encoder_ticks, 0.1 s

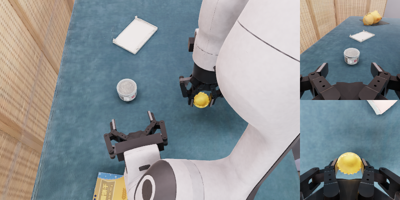R joints 31 31 22 -117 -7 155 97, 363 265 68, -2 20 -98, -100 -6 1, 44. L joints 10 40 25 -112 -78 90 108, 547 345 97, 29 -88 -37, -95 -31 0, 85. Camera 484 579 665, 3 -46 -89, -100 -7 0
2399,2405,2301,713,1971,3809,3149,44,2160,2504,2334,774,1165,3072,3275,85

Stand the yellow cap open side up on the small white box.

2365,2356,2320,627,1991,3847,3126,3,2141,2502,2316,756,1141,3102,3282,85
